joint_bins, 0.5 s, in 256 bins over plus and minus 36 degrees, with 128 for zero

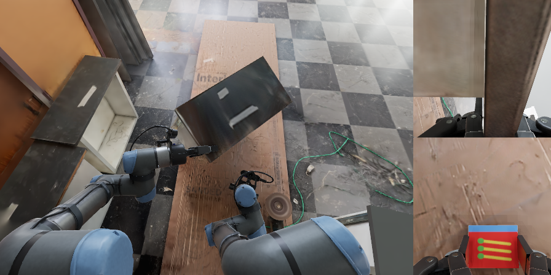R joints -67 -126 -127 0 77 37, 564 -224 45, 35 -10 -93, -29 -96 0, 53. L joints -82 -118 -114 14 18 -30, 610 -60 384, 37 -91 -19, -30 -31 90, 23. Camera 256 -72 1091, 49 5 -87, 11 -99 0

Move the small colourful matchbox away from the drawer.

178 137 79 154 113 178 35 128 128 128 128 128 128 0
